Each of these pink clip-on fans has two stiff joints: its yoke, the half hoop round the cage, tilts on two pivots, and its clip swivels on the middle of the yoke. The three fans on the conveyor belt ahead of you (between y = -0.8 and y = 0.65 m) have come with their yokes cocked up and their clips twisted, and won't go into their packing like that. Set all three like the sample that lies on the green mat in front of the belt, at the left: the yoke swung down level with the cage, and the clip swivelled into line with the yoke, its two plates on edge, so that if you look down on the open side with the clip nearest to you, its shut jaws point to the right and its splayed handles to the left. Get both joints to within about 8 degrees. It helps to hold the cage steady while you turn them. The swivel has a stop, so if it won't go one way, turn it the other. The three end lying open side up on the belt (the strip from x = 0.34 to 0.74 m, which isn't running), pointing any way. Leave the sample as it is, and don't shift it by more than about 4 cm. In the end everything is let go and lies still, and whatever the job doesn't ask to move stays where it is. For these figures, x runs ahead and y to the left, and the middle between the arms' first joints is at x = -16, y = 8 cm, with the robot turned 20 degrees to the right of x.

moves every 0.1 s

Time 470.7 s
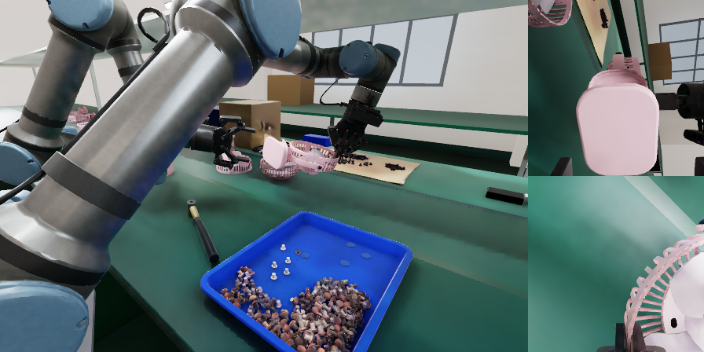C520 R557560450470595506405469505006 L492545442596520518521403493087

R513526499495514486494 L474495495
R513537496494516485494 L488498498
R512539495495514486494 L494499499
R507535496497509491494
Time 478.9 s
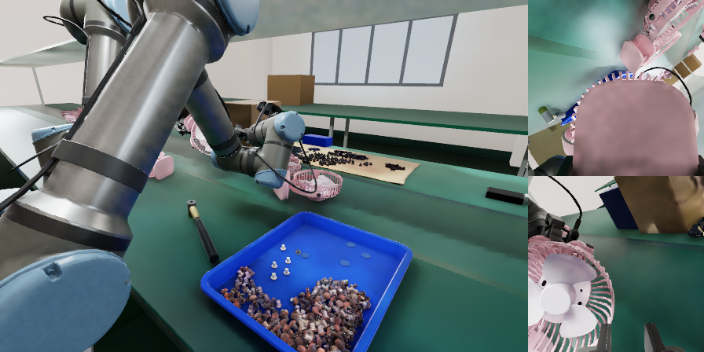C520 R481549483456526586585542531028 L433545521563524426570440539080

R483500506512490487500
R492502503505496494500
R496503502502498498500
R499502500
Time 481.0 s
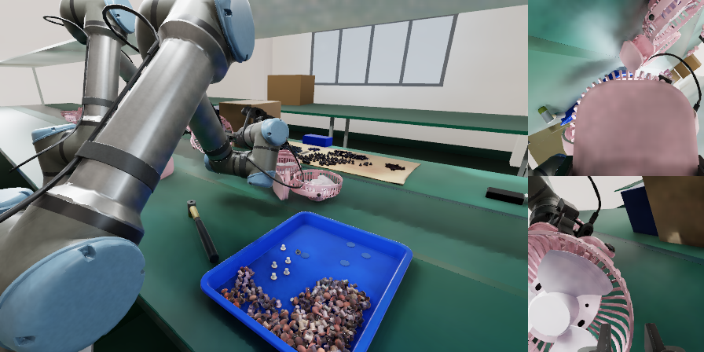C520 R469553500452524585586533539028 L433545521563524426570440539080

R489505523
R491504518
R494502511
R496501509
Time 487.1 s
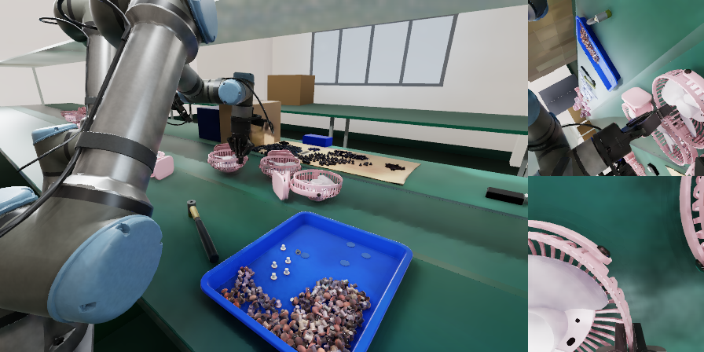C520 R476577501494600506576509435007 L417533538560532427517584552087

R500506498499500500522
R500504498499500500522
R500503498499500501510
R500503499
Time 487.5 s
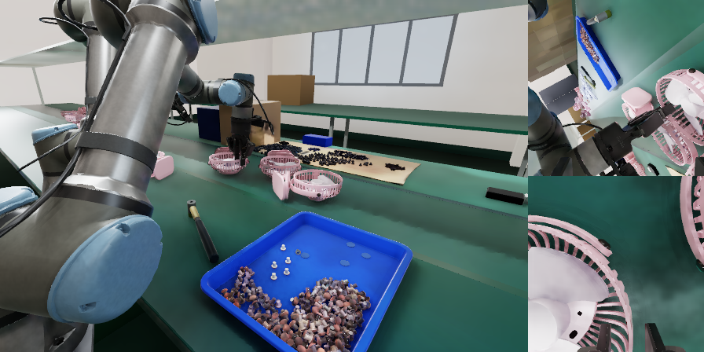C520 R476578500493600506576509435029 L417533538560532427517584552087

R500503499
hold
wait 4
R500496500
R500493499
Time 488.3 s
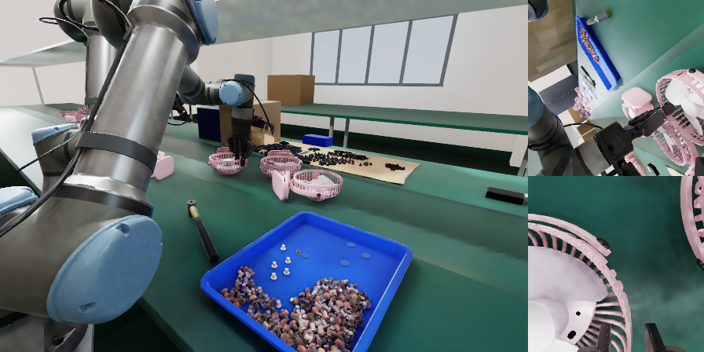C520 R476578500493600505576509435029 L417533538560532427517584552087

R501483499
R502474499
R507463501501500499536
R512457503501500499536
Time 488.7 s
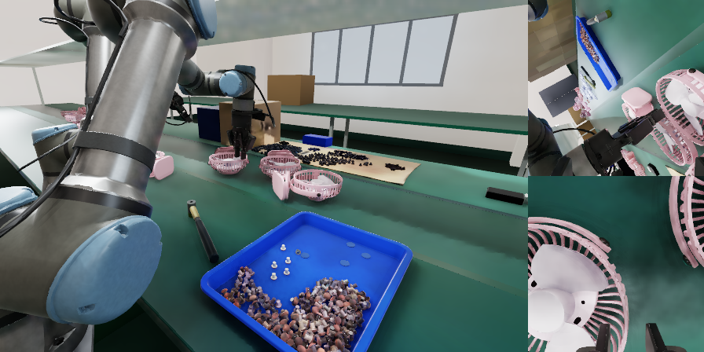C520 R477569500493600505576508435036 L417533538560532427517584552087

R522451507501500500540
R528450510500500500540
R530458512500500500532
R529468512500500500520
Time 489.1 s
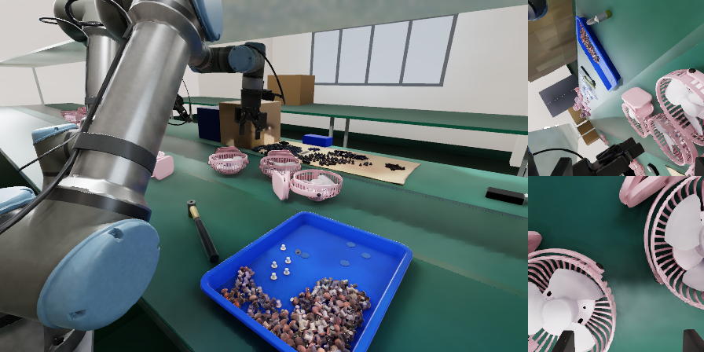C520 R487552504494600505576508435084 L417533538560532427517584552087

R523479509500500500508
R516485506
R507493503
R503497501
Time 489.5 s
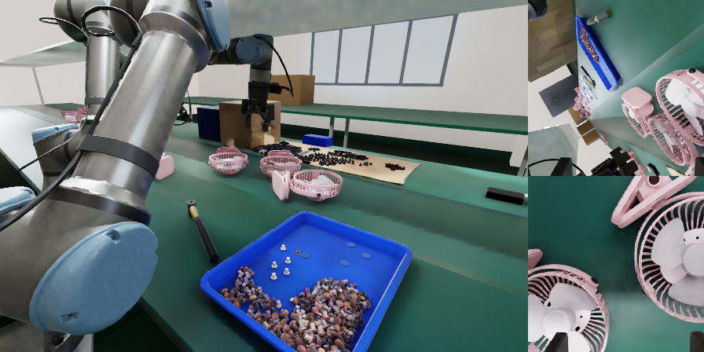C520 R492547506493600505576508435088 L417533538560532427517584552087

hold
hold
hold
hold
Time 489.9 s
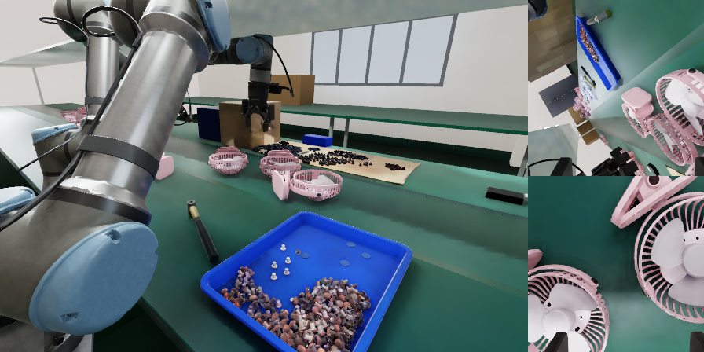C520 R492547506493600505576508435088 L417533538560532427517584552087

hold
hold
hold
hold
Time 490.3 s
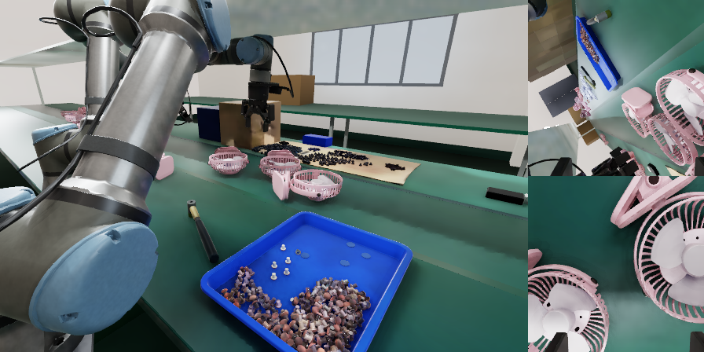C520 R492547506494600505576508435088 L417533538560532427517584552087

hold
hold
hold
hold
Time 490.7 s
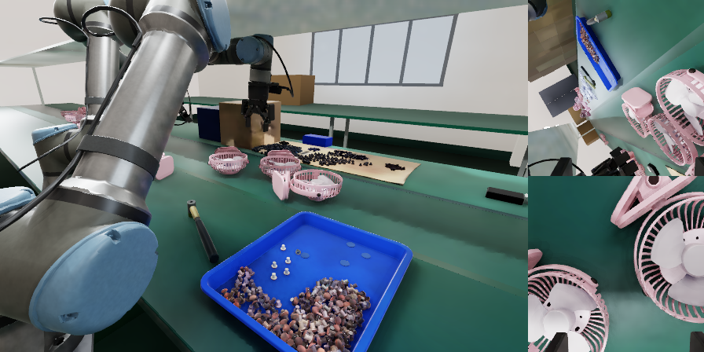C520 R492547506494600505576508435088 L417533538560532427517584552087

done
